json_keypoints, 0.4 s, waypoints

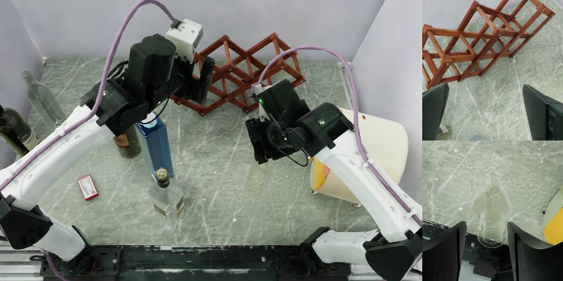R 212 -165 244, 46 17 -87, 36 -93 0, 45. L 342 19 374, 83 -45 -33, -48 -88 -2, 87. Camera -180 -4 949, 51 -3 -86, -1 -100 3
{"right": {"points": [156.6, -185.5, 348.2, 199.7, -134.4, 243.4, 223.3, -194.7, 243.7]}, "left": {"points": [242.6, 72.8, 413.6, 317.0, -27.5, 373.1, 367.9, 66.1, 375.0]}}

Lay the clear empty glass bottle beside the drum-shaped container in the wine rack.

{"right": {"points": [159.7, -187.2, 342.2, 210.9, -157.1, 237.5, 218.1, -175.8, 237.5]}, "left": {"points": [242.6, 72.9, 413.5, 317.0, -27.5, 373.3, 367.9, 66.1, 375.0]}}
